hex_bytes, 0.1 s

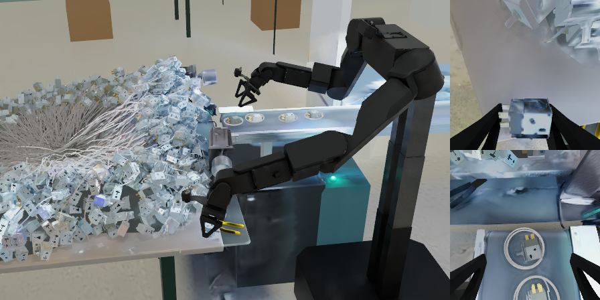R 62 960 2210, -66 75 -7, -12 -1 99, 99. L -54 1008 1356, -31 95 -2, 9 5 99, 51. Camera 1031, 0 48 88, 100 0 0

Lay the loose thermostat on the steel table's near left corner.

800800800800800800008800800800800800800B44
